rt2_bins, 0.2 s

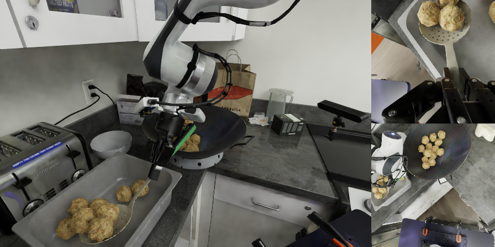R 408 276 155, -42 53 -74, 87 1 -49, 17. Camera 47 362 492, 80 -39 -46, -44 -90 1

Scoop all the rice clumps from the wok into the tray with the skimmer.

0 127 132 124 119 147 117 255
